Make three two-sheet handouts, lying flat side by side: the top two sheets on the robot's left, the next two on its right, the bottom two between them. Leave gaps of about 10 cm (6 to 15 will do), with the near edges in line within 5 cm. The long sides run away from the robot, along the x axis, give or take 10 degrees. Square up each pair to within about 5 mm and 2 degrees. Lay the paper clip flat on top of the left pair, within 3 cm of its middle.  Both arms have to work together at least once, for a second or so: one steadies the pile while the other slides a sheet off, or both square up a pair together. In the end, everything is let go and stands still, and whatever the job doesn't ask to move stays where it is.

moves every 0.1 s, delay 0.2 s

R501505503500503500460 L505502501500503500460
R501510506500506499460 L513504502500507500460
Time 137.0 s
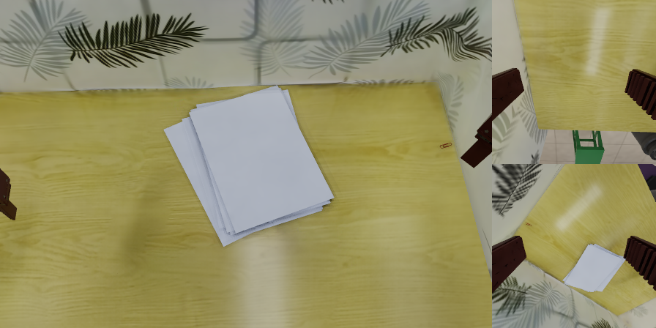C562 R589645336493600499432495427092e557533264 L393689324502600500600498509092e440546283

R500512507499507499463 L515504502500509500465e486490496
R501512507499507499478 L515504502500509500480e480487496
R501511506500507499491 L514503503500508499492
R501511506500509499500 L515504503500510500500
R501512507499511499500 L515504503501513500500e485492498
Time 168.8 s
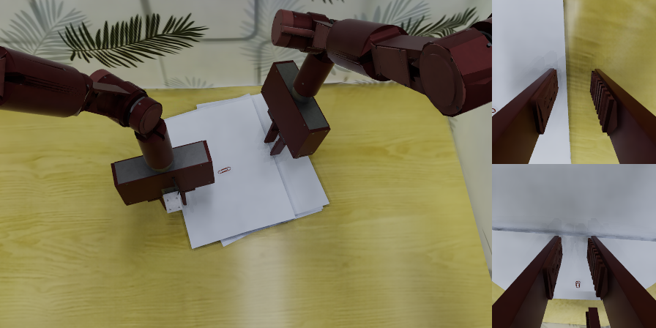C562 R518715372474596490537501407023e554579316 L470716342500600500404500471028e430565308

R507500502 L504500500
R504502501 L503502500
R504504501 L501503500500499500500
R503504501 L501503499e506501498
R503504501 L501503500e506501498
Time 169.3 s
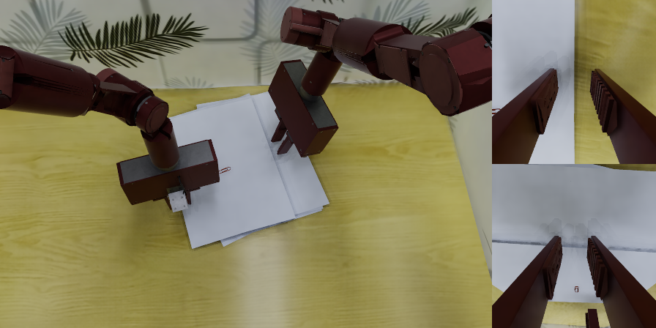C562 R521716373474596490537500407023e554580316 L471716342500600499404500470028e431565308

R503503501 L501503500
R502502501
R500502500
R500503500 L500501500
R500503500 L500502500
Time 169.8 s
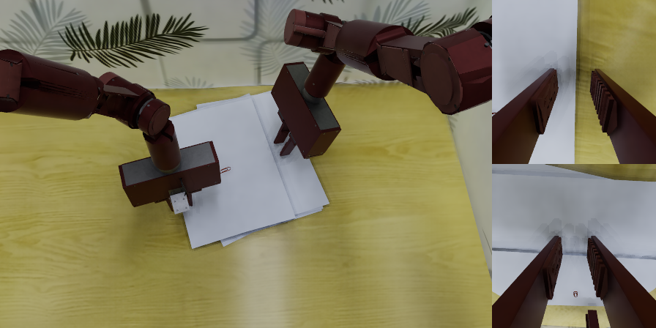C562 R522717373474596490537500407023e555581317 L472717342500600499405500470028e433566308

R500503500 L500502500
R500503500 L500502500
R500502500
R500502500 L500502500
R500502501 L500502500
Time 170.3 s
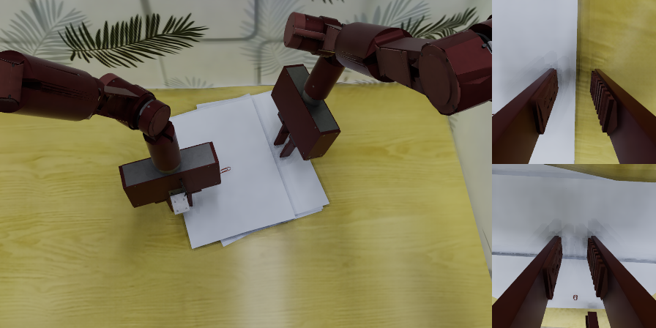C562 R522719373474596490537500407023e555582318 L472718342500600499405500470028e433566308

R500503501
R500503500 L500501500
R500503500 L500502501
R501502500 L500502500
R500502500
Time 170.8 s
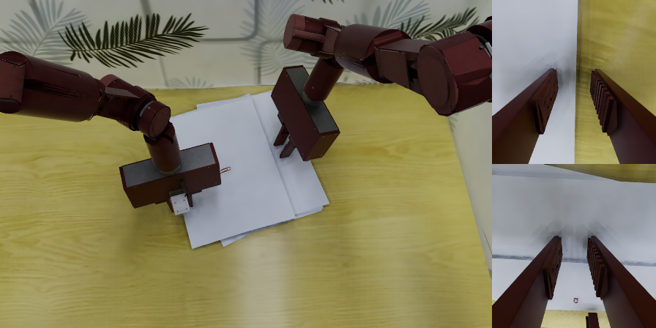C562 R522720373474596490537500407023e555582318 L472719342500600499405500470028e433567308

R500502500 L500501500
hold
hold
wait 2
R500501500 L500501500501500500472
L500500500501500500472
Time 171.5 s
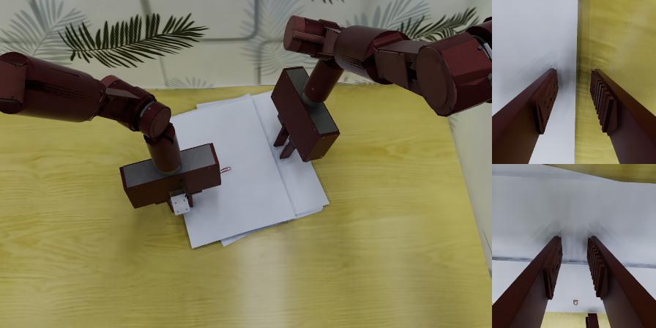C562 R522721373474596490537500407023e555583318 L472719342500600499405500470028e433567308

L497497499500500500493
L494494498500500500493
L490495497500500500493
L487498497
L486500497500501500493
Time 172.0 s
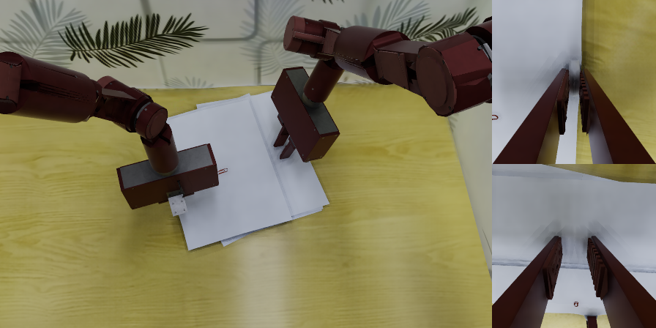C562 R522721373474596490537500407023e555583318 L470718341500600499405500470008e431566308

L487500497
L486499497
L487499497501501500493
L486500496
L487500496500501500493
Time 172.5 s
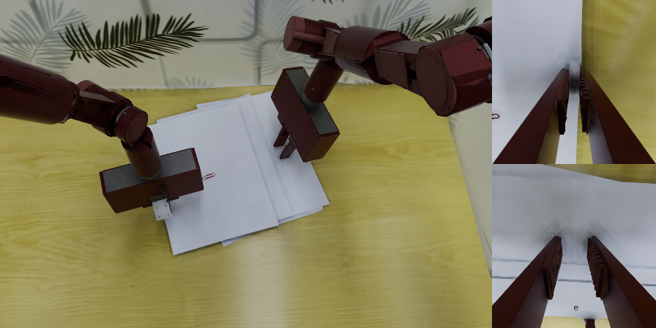C562 R522721373474596490537500407023e555583318 L463718338500600499404500471008e427564308

L491499498
L491499498
L488500497501501500493
L486500497
L486500497500501500493
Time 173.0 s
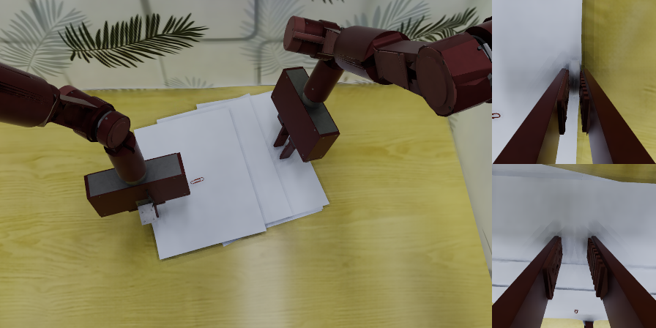C562 R522721373474596490537500407023e555583318 L457718336500600500404500473008e423562307

L486500496
L487500496500501500493e496495497
L487500497e497495496
L487500497501501500493
L491500498
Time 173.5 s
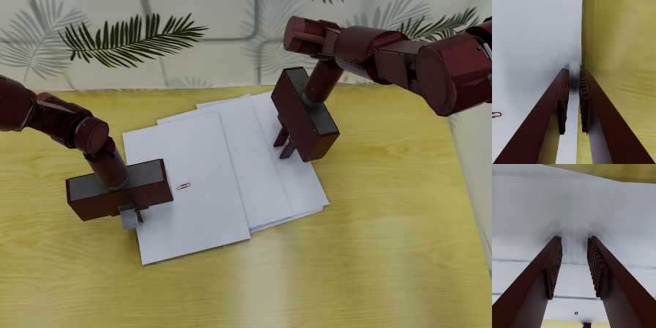C562 R522721373474596490537500407022e555583318 L450718334500600499403500475008e419560307

L491501498
L488502497500501500493
L487502496
L488502496
L489502497500501500493
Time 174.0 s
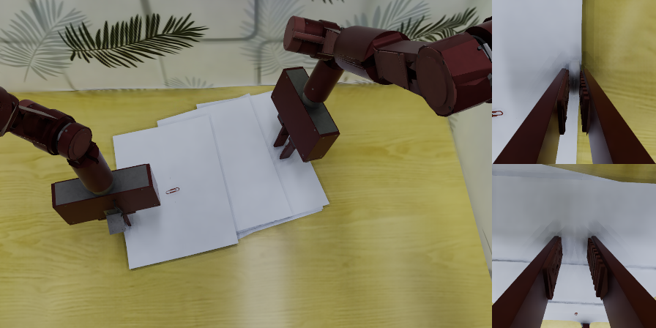C562 R522721373474596490537500407022e555583318 L444719332500600499403500476008e416560307

L490502498
L492502498
L493502498
L493501498501501500493
L493501498
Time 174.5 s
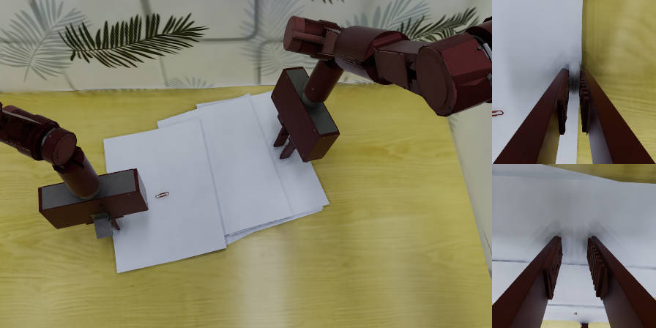C562 R522721373474596490537500407022e555583318 L439720331500600499403500477008e412559307

L494501498
L495501499
L496501499
L497500499
L497500500
